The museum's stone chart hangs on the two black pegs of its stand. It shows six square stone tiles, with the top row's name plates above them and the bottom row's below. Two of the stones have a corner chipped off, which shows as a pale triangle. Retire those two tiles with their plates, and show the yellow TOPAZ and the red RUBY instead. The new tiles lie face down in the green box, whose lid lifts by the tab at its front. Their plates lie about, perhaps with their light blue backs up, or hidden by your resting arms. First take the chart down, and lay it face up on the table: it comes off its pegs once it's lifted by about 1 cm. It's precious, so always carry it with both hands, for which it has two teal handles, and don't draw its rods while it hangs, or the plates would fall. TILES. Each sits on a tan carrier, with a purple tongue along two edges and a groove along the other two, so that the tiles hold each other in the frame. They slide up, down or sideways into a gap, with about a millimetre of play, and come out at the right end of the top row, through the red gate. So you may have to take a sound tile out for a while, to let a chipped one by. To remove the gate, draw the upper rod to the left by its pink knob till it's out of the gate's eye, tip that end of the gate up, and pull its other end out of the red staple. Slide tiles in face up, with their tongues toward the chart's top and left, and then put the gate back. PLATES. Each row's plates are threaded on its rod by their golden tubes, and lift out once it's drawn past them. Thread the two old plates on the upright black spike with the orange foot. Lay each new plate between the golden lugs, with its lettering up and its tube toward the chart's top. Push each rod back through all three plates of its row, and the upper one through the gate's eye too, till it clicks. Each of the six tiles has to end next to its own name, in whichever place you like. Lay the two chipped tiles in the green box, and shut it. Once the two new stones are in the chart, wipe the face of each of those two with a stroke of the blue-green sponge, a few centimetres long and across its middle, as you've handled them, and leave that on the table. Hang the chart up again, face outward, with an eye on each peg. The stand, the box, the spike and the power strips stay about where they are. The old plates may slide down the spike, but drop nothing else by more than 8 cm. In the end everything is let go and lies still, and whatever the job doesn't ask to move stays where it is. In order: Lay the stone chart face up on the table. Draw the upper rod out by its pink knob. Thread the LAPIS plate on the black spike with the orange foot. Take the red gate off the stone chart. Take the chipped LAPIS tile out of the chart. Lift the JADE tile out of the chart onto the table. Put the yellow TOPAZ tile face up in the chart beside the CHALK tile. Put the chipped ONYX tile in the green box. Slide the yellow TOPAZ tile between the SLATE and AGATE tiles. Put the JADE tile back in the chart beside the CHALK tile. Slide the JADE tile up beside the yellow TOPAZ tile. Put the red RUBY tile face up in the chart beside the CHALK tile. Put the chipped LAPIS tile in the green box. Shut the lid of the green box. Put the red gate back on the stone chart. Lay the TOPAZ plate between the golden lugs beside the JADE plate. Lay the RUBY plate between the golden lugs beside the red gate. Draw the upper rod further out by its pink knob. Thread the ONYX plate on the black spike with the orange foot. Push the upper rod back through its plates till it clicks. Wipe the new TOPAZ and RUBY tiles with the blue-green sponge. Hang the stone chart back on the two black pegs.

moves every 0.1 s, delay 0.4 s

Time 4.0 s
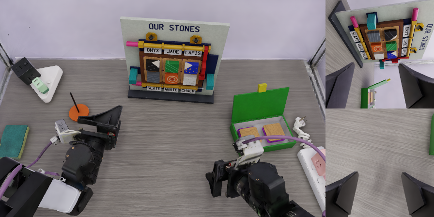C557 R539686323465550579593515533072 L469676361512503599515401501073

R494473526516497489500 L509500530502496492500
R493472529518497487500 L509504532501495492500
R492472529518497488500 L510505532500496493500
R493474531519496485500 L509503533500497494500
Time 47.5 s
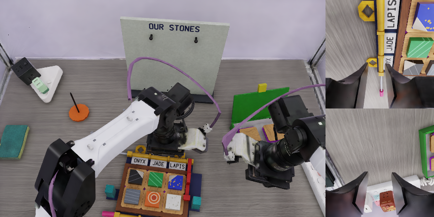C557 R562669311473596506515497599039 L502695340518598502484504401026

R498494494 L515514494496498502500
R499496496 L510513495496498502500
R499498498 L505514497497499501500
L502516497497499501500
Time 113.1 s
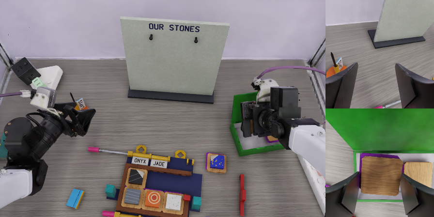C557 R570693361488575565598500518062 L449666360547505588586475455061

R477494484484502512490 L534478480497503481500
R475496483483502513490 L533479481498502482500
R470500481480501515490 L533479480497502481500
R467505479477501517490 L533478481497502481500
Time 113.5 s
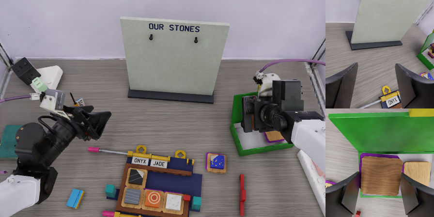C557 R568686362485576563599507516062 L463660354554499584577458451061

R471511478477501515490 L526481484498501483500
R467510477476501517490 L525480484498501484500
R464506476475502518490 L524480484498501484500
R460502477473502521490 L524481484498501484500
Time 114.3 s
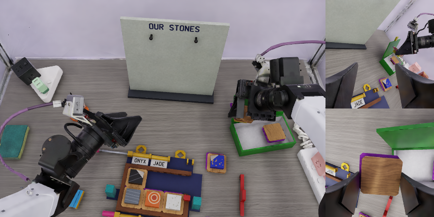C557 R554677362465581548593536507062 L484652345559490580558437448061

R456497475470501523490 L497496500500498497500
R456496475470501523490 L498496499
R456494475471502524490 L498496499
R456493475471502524490 L498497498
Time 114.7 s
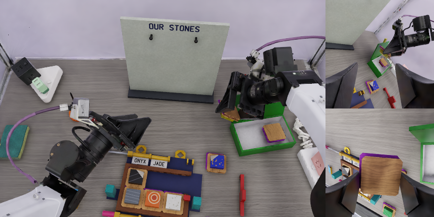C557 R543673360450579536584555497062 L487649343559486580553432449061

R456492477471502524490 L499497498
R456490479471501524490 L499498498
R456490481471501524490 L500499498
R457489482471501525490 L500500498
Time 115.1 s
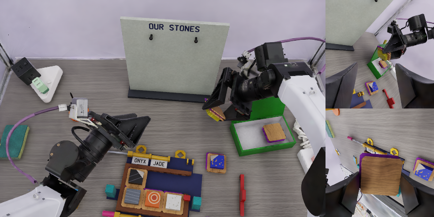C557 R532669358435572524570569484062 L487649343558485580553432449061

R457488484472502525490 L500501499
R458488486473502525490 L500502499
R458492485473501525490
R459494485472501525490
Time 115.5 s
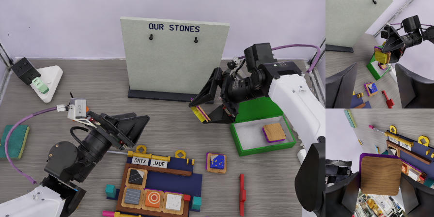C557 R521664355421560513555578468062 L486648343557484580552432449061

R460491486473501525490
R463489488476501524490
R466486489479501523490
R477484491486499517490 L505502503
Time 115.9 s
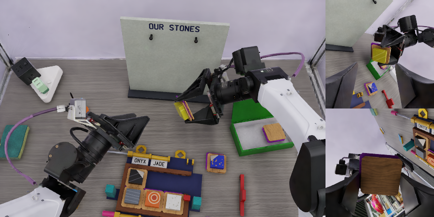C557 R508661353409542506533579449062 L486648343557484580552432449061

R487483492492498512490 L510503506
R495484493497498507490 L510503506
R498491492497498504490 L511504509
R499497490497497502490 L510501512
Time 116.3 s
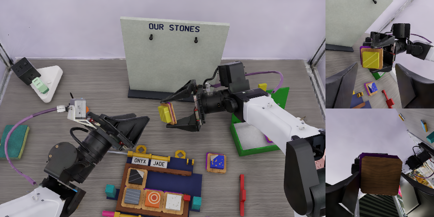C557 R499662351404527503518573434062 L486648343557484580552432449061

R500500488496497502490 L511497513
R500501489497497501490 L509495511
R499502492497498500490 L509495510
R499500496 L509495510
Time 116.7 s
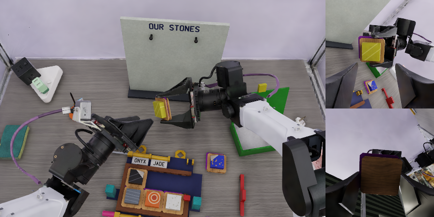C557 R498657352402522504514574434062 L489651343558486580552431450061

R498500498 L510495512
L511497512
L508496510
L506495508
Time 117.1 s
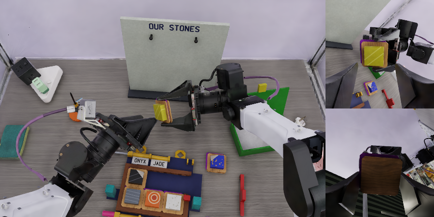C557 R498658350402521501514573433062 L491652344558486580552431450061

L504495507
L503494507
L503495507
L503496506
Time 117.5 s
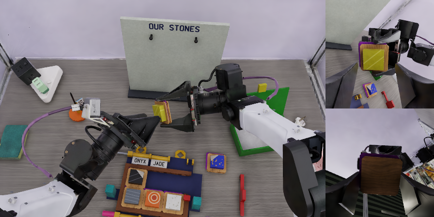C557 R498658350402521501515571432062 L493652345558486580552431450061

L501499504
L500500502
hold
hold
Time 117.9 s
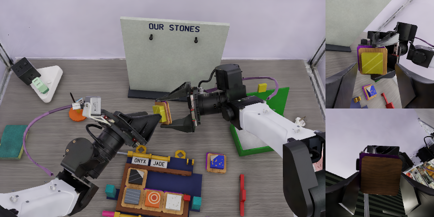C557 R498658349402521500515571431062 L494651346558484580552431449061

hold
hold
hold
hold
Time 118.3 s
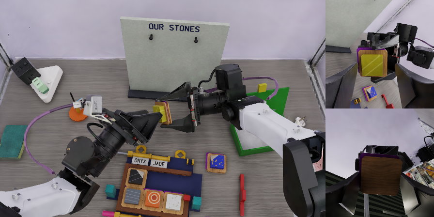C557 R498658349402521500515571431062 L494651347558484580552431449061

hold
hold
L500503501500500497500
L501505502501499496500
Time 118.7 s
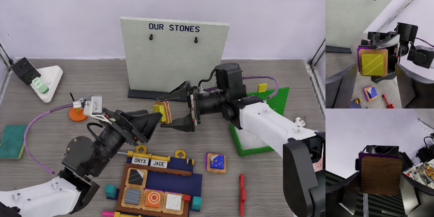C557 R498657350402521500515572432062 L494651347558484580552432449061

L501506502501499495500
L501507502501499493500
L501504501501499492500
L501503500501500492500
L501502497500500493500
L501499496500501495500
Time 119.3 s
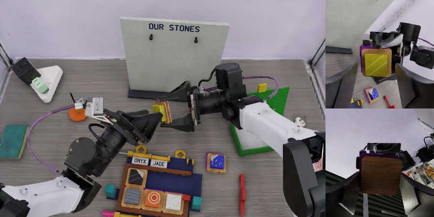C557 R498657350402521500515572432062 L494653349556482581552432449061

L500498495499501496500
L500501495498501497500
L501503496498501497500
L501503496498501497500
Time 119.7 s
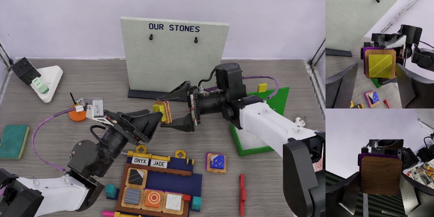C557 R498658350402521501515572432062 L494654349554478581550431448061

L501504496498501498500
L500506497
L499507497
L499507498
